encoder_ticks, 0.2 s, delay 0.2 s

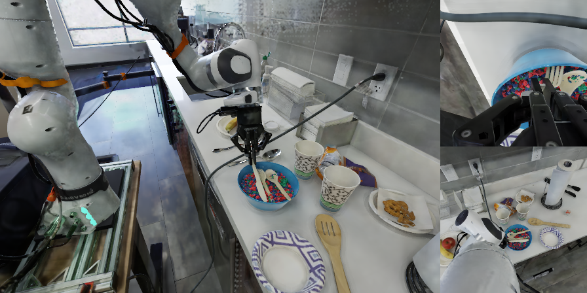R joints 12 7 -8 -133 -34 131 122, 497 -43 90, -3 -43 -90, 100 -6 -1, 9. Camera 292 -538 506, 17 81 -56, 97 -22 -3
2190,2124,1957,533,1666,3542,3435,9

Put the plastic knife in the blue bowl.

2192,2113,1956,528,1666,3539,3435,0
